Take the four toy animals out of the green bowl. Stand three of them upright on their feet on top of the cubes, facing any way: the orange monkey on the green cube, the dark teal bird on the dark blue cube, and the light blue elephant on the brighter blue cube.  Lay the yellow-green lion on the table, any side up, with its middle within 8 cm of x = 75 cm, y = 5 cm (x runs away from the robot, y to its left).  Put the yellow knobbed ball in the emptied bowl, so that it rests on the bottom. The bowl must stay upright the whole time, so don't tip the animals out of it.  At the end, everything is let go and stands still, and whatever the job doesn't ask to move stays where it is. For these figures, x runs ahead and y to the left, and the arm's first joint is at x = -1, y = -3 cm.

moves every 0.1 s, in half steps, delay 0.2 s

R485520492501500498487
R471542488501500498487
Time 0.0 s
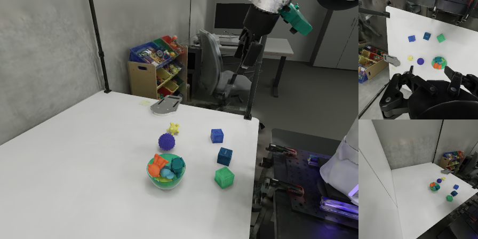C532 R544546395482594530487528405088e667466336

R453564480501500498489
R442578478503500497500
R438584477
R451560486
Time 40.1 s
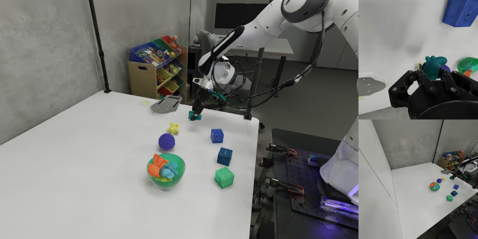C532 R519639468462587468507469405043e602506420

R555480423487514446490
R555482423485514447490
R553482422487514448490
R553484424487514448490
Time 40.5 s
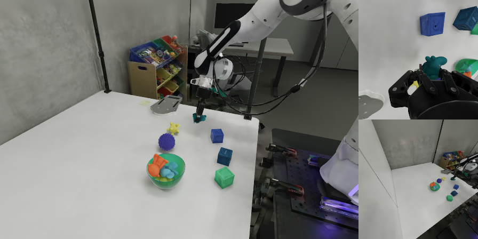C532 R524636459482592464490462408043e596499413

R553484424485514447490
R552484426485514447490
R551486427485514447490
R550486432488514447490
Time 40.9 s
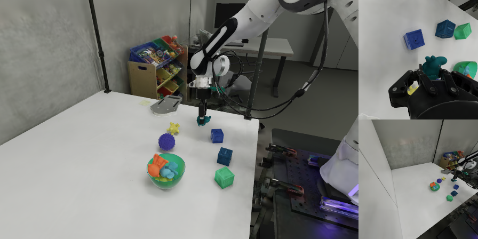C532 R530634450500591459474460412043e591496408

R547486435488514447490
R544486438488514447490
R541486438487514448490
R540488442485512447490
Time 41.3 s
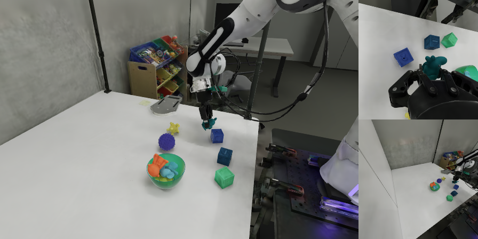C532 R537631437520585451454464419043e586496403

R539494444485512447490
R538500445485512447490
R538504445485512447490
R538504445485512447490
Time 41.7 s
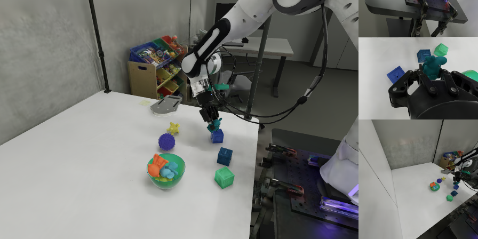C532 R543627429534576444441471425043e583497402

R538502445485512447490
R536500444485512447490
R535498443485514447490
R529518449485514450490
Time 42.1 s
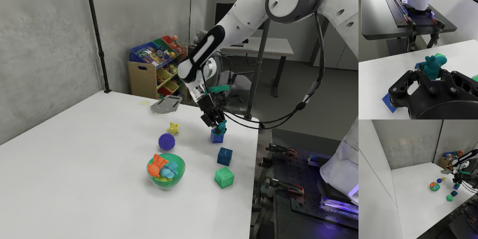C532 R549625418547559435428484433043e579503401

R521534455486512456490
R515546462486512464490
R504540474487508475490
R498538485490506484490
